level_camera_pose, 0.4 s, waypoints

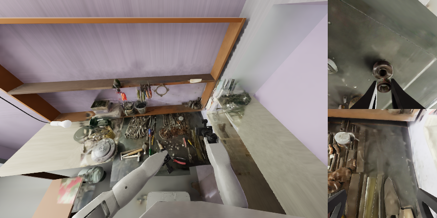R 344 725 446, 8 61 79, 99 -14 1, 89. L -2 881 212, -3 100 5, -82 0 -57, 18. Base. Camera 924, 0 73 69, 100 0 0
R586681361508561579599486501089 L499720303497600505418500443018 B500500500

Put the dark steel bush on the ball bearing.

R586681362508561579599486501089 L500722303497600506417501444013
